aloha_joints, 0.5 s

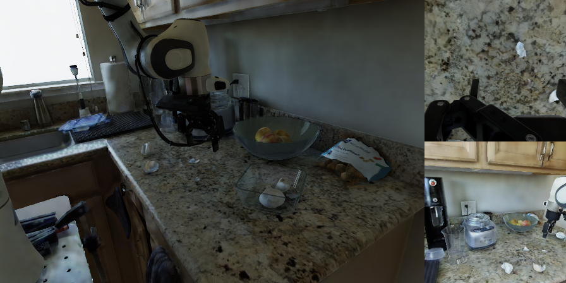R joints 33 14 -17 -137 13 155 -17, 497 130 103, 6 1 -100, -37 93 -2, 87. Camera 118 -491 405, 52 78 -36, 82 -57 -6
[0.574, 0.246, -0.295, -2.399, 0.226, 2.705, -0.289, 0.99]

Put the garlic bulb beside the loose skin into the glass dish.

[0.708, 0.285, -0.268, -2.334, 0.172, 2.660, -0.020, 1.00]
